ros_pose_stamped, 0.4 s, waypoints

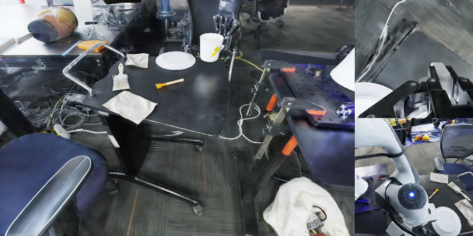R 343 -315 101, 0 -1 -100, -66 75 -1, 16. Camera 438 463 377, 10 -71 -70, -99 -13 -1
pose: {position: {x: 0.3430, y: -0.3147, z: 0.1006}, orientation: {x: 0.350, y: -0.937, z: 0.007, w: 0.001}}
gripper: {position: 0.0160}

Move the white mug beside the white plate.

pose: {position: {x: 0.3486, y: -0.3463, z: 0.0689}, orientation: {x: 0.468, y: -0.884, z: 0.001, w: 0.002}}
gripper: {position: 0.0004}
